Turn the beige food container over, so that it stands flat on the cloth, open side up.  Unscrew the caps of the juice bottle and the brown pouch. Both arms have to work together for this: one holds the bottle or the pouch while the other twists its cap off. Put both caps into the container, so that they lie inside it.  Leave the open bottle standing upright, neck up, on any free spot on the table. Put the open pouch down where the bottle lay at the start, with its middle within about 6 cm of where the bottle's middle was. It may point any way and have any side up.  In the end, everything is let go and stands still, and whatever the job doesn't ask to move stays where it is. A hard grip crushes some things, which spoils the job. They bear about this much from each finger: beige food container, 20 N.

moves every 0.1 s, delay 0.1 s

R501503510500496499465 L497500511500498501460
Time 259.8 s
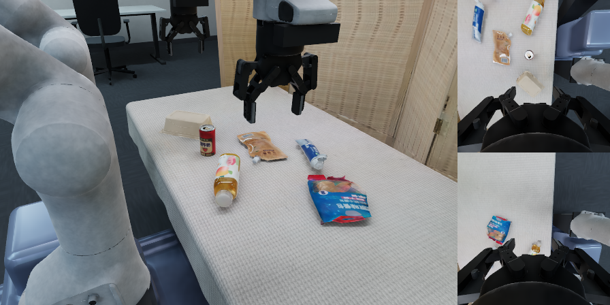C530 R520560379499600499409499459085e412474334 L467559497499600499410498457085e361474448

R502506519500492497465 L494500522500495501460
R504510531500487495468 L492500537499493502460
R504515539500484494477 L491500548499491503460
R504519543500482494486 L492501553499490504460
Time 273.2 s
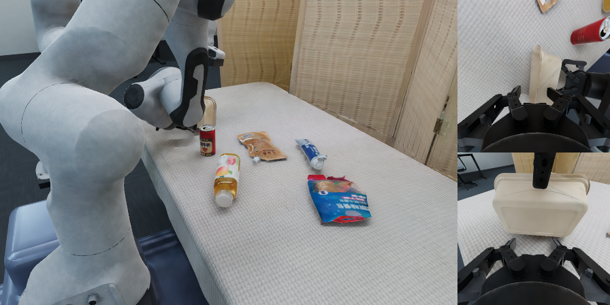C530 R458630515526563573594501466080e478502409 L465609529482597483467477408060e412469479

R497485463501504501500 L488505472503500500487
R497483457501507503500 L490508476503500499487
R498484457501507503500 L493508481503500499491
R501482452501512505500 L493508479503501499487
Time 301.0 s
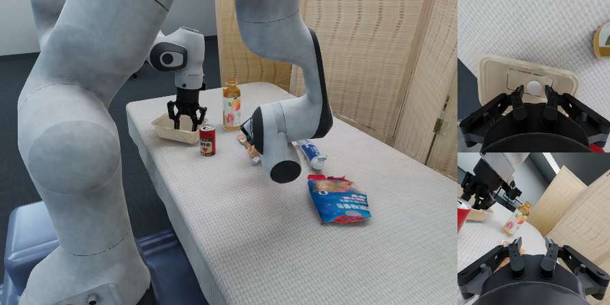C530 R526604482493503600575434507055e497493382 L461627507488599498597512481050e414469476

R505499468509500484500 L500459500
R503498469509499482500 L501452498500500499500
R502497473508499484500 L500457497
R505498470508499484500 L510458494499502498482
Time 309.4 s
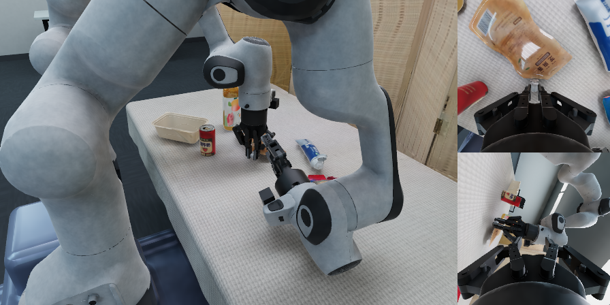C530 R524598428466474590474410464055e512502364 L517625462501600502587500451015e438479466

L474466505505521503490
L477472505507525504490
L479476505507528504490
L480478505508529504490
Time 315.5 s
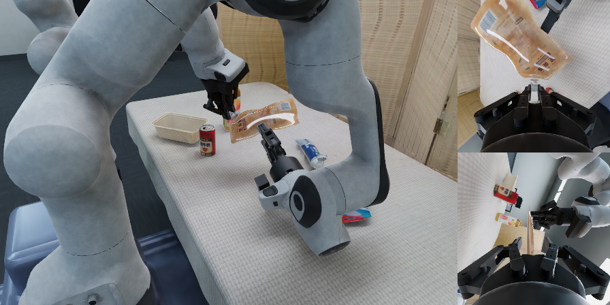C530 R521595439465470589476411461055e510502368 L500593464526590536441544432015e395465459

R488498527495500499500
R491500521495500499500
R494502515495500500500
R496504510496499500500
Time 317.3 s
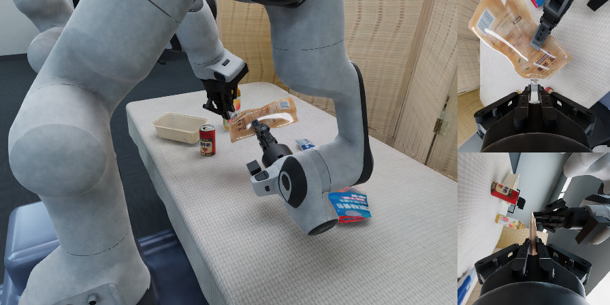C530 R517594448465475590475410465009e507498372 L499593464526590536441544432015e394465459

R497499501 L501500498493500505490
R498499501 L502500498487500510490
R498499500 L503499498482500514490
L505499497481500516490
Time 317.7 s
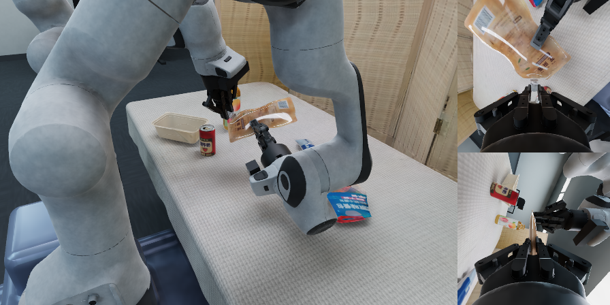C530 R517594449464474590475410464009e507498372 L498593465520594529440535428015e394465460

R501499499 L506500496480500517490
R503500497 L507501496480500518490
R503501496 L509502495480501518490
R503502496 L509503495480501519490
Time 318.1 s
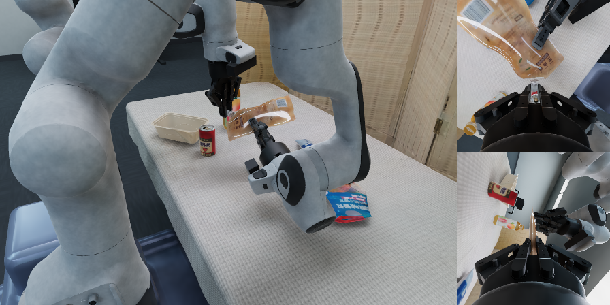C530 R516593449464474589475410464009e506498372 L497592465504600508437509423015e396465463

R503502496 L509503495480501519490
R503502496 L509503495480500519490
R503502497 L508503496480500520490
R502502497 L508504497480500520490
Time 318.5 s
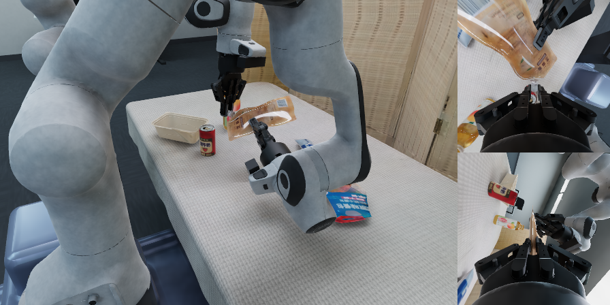C530 R516593449464474589475410464009e506498372 L498592464486598485438479424015e407467465

R502502498 L507504498479500520490
R501502499 L507504499479500520490
L506503499479500521490
L506503500479500521490
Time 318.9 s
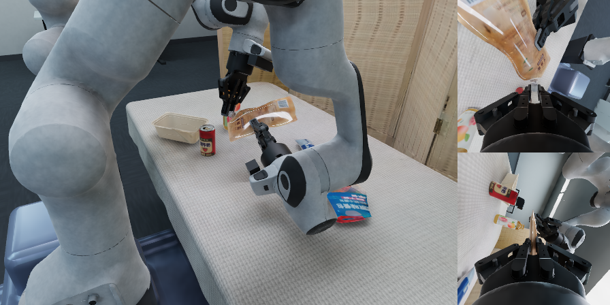C530 R517594449464474590475410464009e506498372 L498592464471590468443457430015e418469466

L506503500478500521490
L506503500478500521490
L506503500478500521490
L506503500478500521490
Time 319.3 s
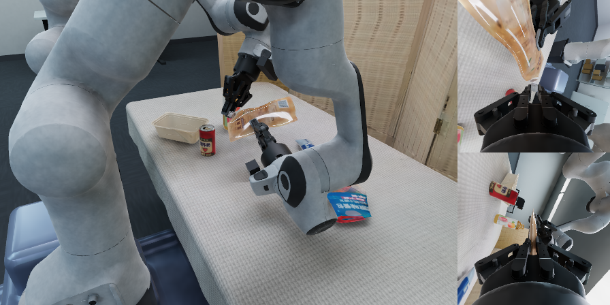C530 R517594448464474590474410464009e506498372 L498592464457575450453434441015e432475469

L506503500477499521490
L506503500477499521490
L506503500477499521490
L507503500477500521490
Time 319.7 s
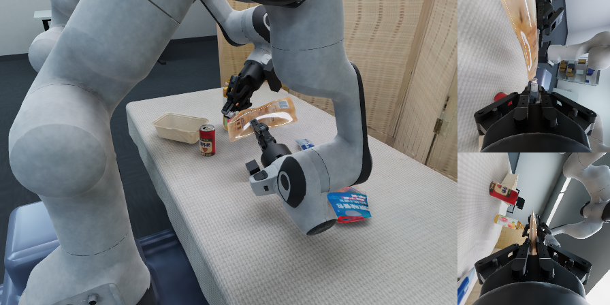C530 R517594448464474590475410464009e507498372 L498592464446554435467416457015e445485474

L507503500477500521490
L507503500477500521490
L508503500484500516490
L508503500490501510490
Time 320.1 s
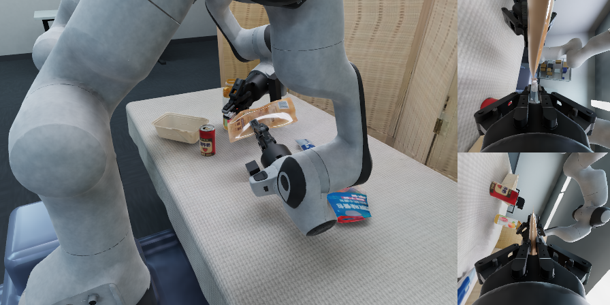C530 R517594448465474590475410464009e507498372 L497592464439528426484404477015e455496480

L505502503495501506490
R499498501 L502500505498501504490
R498497501 L501500505499500503490
R498497501 L498500506499500503490
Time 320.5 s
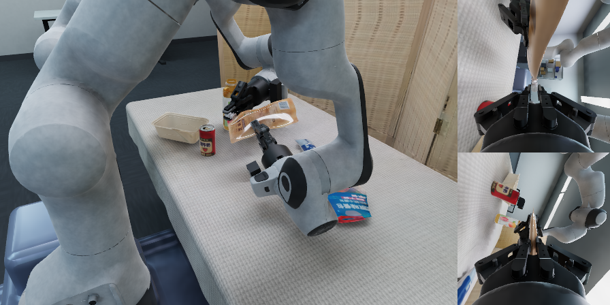C530 R517594448465474590474410464009e507499372 L498593464437521425488402483015e459501482

R498498500 L495500508500500503490
R498498500 L493500509500500503490
R498498499 L493500510500500503490
R499499499 L493501509500500503490
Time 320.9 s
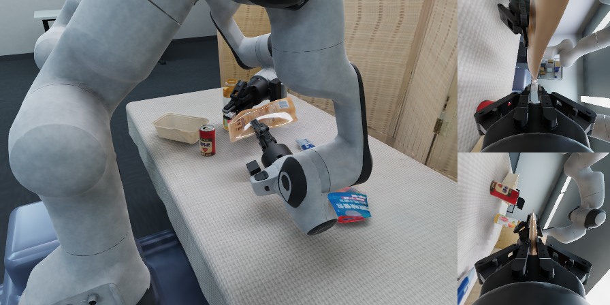C530 R517594449464474590474411463009e507499372 L497593464438520425488402483015e459502483

R499499498 L494501508501501503490
R500499497 L494501508501501503490
R500499497 L494501508501501503490
R500499497 L494501507501501503490
R500499497 L494501507501501503490
R500499498 L495501507501501503490
R501499498 L497501505
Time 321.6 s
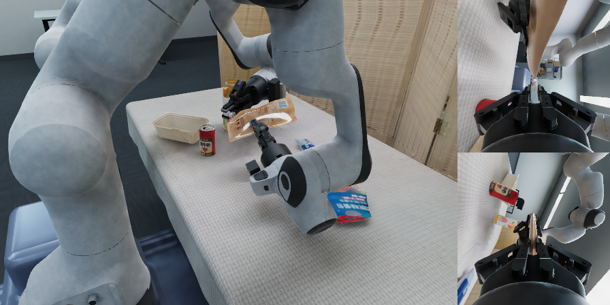C530 R516594449464474589475410463009e507499372 L496593466437519425489402484015e458502483

R501499498 L499501503
R501499498
R502499499 L502501499
R503499500 L502500498
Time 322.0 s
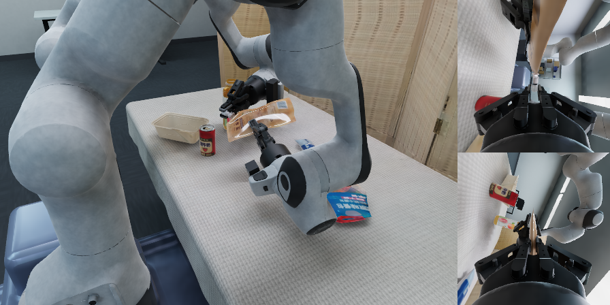C530 R516594449463474589475410464009e507498372 L495593467437519425491402483015e458502484

R504500501 L502500497
R503500501 L502500498
R503501501 L501500498
R502501502
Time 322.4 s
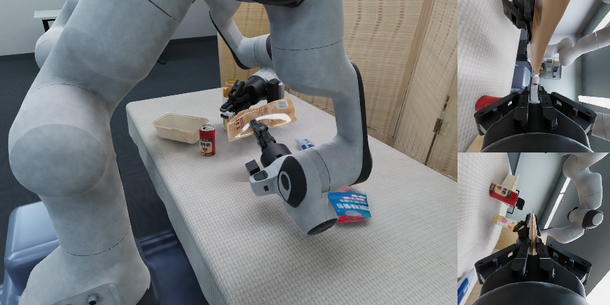C530 R516594448464474590475410464009e506498372 L496593467437519425491402483015e459502484

R502500502
R501500502
R501500502 L496500503
R501500502 L491499507
R499502500497499500491 L483500516500503496490
R496503498494498500491 L476501524501505493490
R491506494488496499491 L473503530501509486490
R486509490482493497491 L472504532501512481490
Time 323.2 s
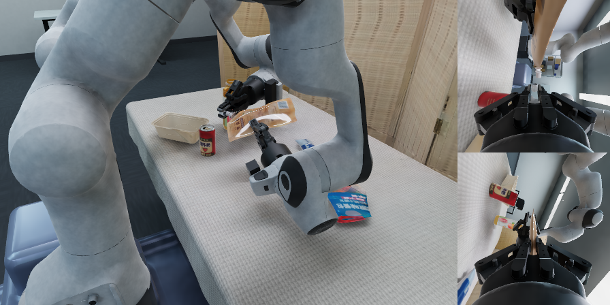C530 R516594448463475590476409465009e506497371 L493594471434521428488402483015e458502484

R480510485478491496491 L472505531501514477490
R478509482476490496491 L472505529502516475490
R477508480474489495491 L470505527502517475490
R477509479473489495491 L468505525502518474490
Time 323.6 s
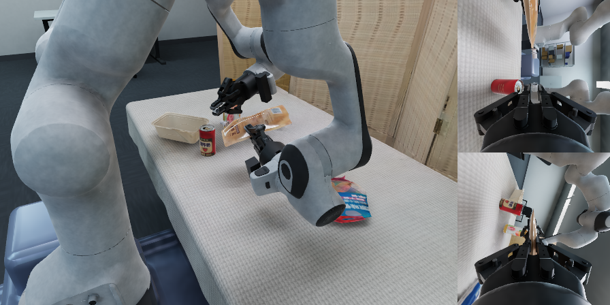C530 R512597445456491589477405480009e500491371 L488597481429534439468406484015e455497484

R476510478473489495491 L466505523501518474490
R476510477473489495491 L465506522501519474490
R476511475472489495491 L463506521501519474490
R477512474472489495491 L462506521501519474490
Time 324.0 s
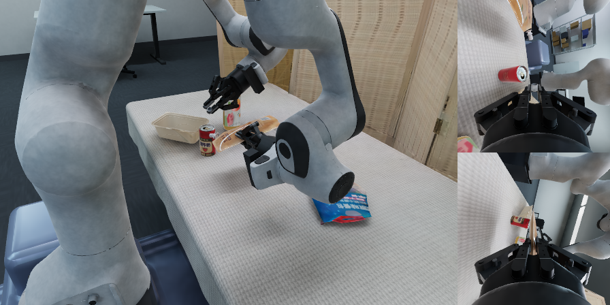C530 R506600440446514583475403501009e491483370 L482599489429552452446417489015e447488481

R478511473472489495491 L461506520501519474490
R479511473472489494491 L461506520501519474490
R480511472472489494491 L460506521501519474490
R481511472472489494491 L460506521501519474490
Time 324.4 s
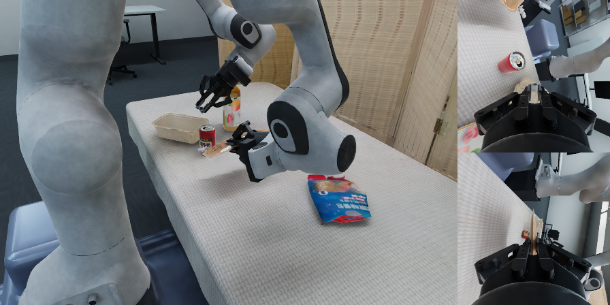C530 R500603434437536569471407523009e482477369 L475602497435568466428431499015e436479478

R484514474475490494491 L459506520501519474490
R486516476477491495491 L458506519501519474490
R491523480483493495491 L458506517501520474490
R494530484487495496491 L458506515501520474490
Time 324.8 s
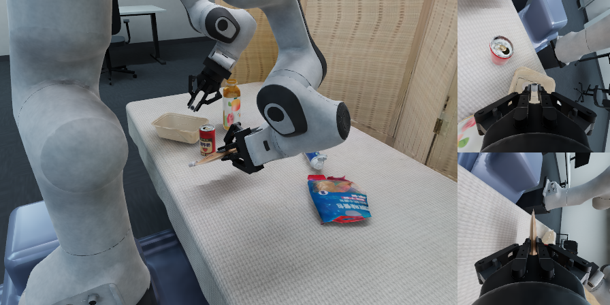C530 R495606428432552552465415540009e476474368 L468604504447582479415448512015e422472475

R498534488492497497491 L458507513501520475490
R500539491495498497491 L459508511501519475490
R502538493496498498491 L464514507501516478490
R503536496498498498491 L469519503500514481490
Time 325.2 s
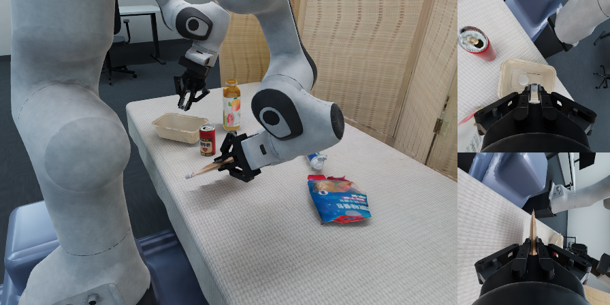C530 R493613425432557546463419546009e477475370 L459607511463592489409467526015e408467473

R505529500499498497491 L477528498500510487490
R506523502500499497491 L484535495500508491490
R507517504501499497536 L489539494499505495490
R507512504501500497536 L491542495499504497490
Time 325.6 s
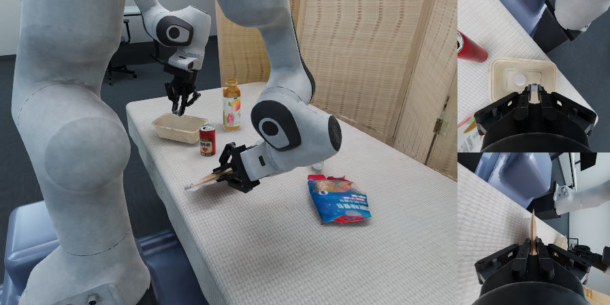C530 R492619424431558544463420547009e481478373 L454613512474596492408478533015e403466472

R507510504501500497535 L492540497499503498490
R506509503501500497527 L493537497499503498490
R511509496501500497518 L494529497
R516509490501500497509 L495522496
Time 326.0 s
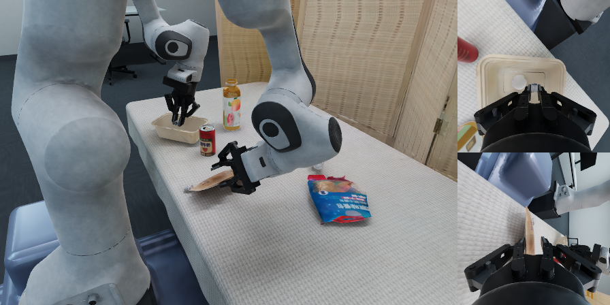C530 R492620424431558544463420547040e482478374 L453623512474596493409478535015e412468476

R520509483 L496514496498501498514
R524508477 L497508497498501498511
R526507471 L498505497499501498511
R527505468 L498503497499501498500
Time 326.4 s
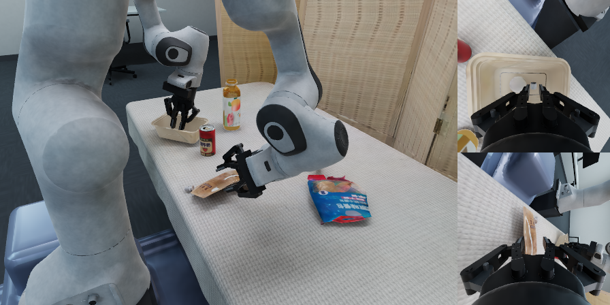C530 R498621420434559546462421548045e484479373 L453626512473596493409477535026e416470477

R524499469 L497488497499501498500
R522493470501497501500 L497473496
R517491475501497501500 L497467496
R515477477500497501500 L496451496
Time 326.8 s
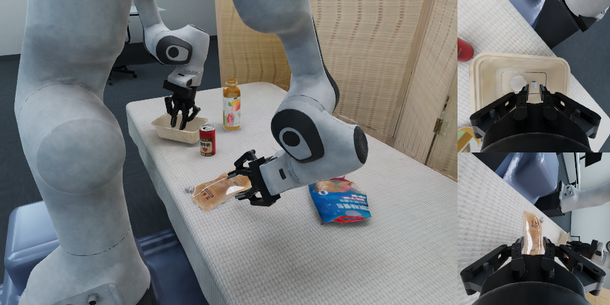C530 R504620414434560546462421548045e485479371 L453624512474596493409478535026e413469476

R514462478500497501500 L494441496
R513442479 L493429496
R513427480 L492422496
R508441484 L491441496
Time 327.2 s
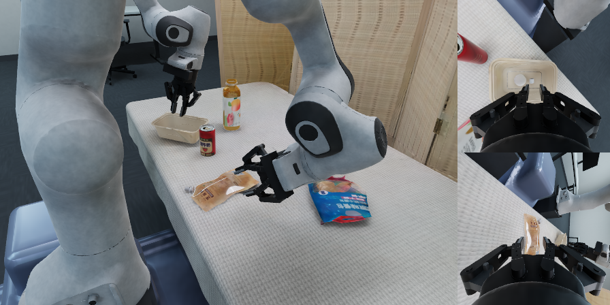C530 R508612409433559545461420546045e483477367 L455609512474596492409478535026e400466471

R503460487 L490463495
R498481490 L489485495
R493495490 L488498495
R492501490498498502500 L487503495
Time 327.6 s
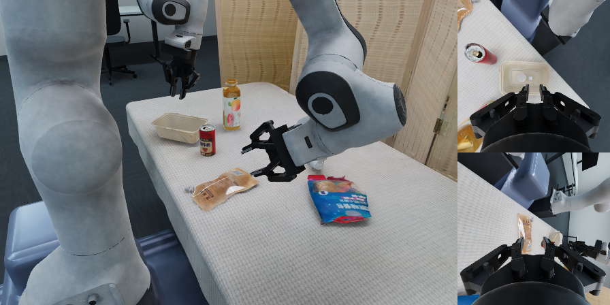C530 R512599408434559546460420546045e475472361 L455596513477597492408481535026e387466466

R493501490498498502500 L488503495
R496500492 L490502496
R499499495 L494499498
R501498497 L497498499
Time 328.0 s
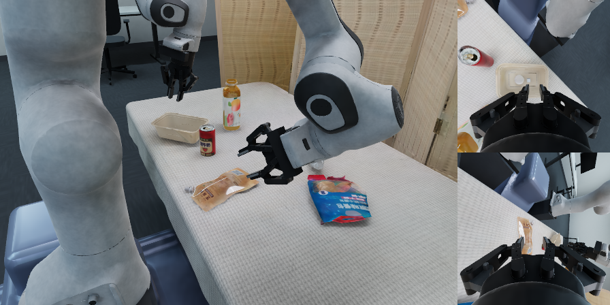C530 R509600406432559544461421546045e475472360 L452598511474596492409479536026e387466465

R501498499 L499497500
L500498500
R501499501
R501499501
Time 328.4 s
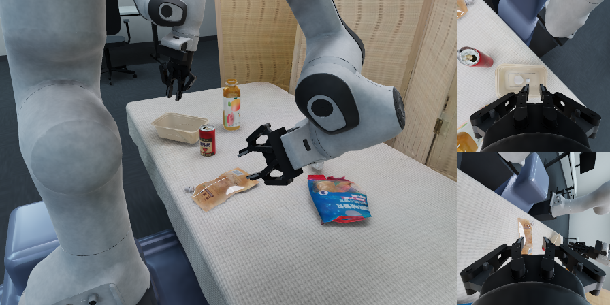C530 R509600405432559544461420547045e475472360 L452597511475597492409479536026e386466465

R501499501
R501499501
hold
hold
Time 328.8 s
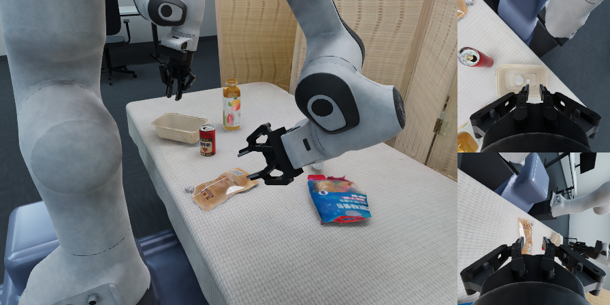C530 R509599405432559544461421547045e475472360 L452597511475597493409479536026e385466465

hold
hold
hold
hold
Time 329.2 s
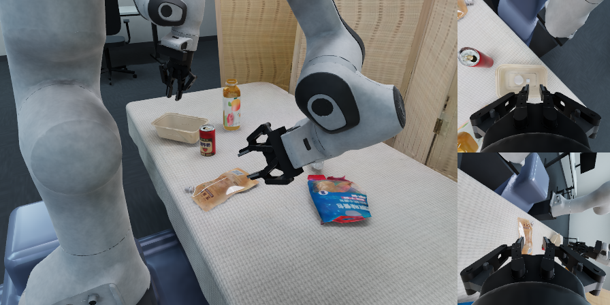C530 R510599405433559544461421546045e475472360 L452597511475597493409480536026e385466465

hold
hold
hold
hold
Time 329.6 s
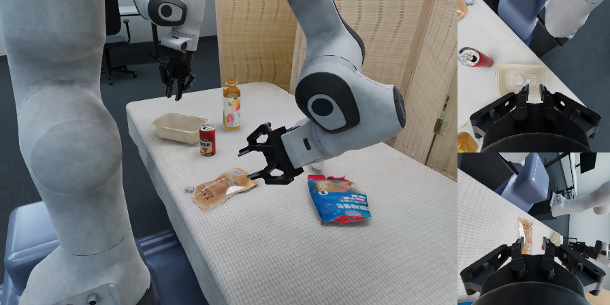C530 R510599405433559544461421546045e475472360 L452597511475597493409479536026e385466465

done
